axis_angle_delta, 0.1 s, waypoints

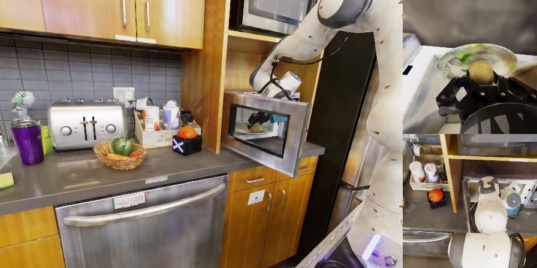R 640 -285 88, 61 -6 -79, 10 99 0, 62. Camera -33 616 349, 75 -60 -28, -61 -79 5

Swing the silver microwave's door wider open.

position: 0.4 -0.2 -0.2; rotation: 0.18 -0.57 0.80 0.8; gripper: 2.2
